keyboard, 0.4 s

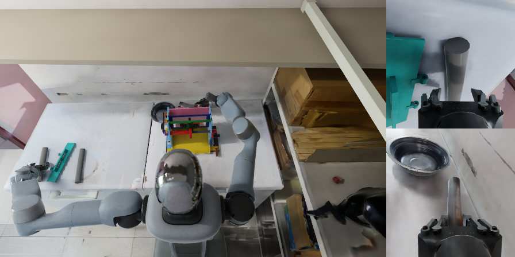R 5 1127 960, -62 67 40, 25 -31 92, 31. L -957 1152 525, -39 67 63, -92 -32 -24, 65. Camera 1177, -1 83 56, 100 1 0

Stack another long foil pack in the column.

R> x6 L> x6
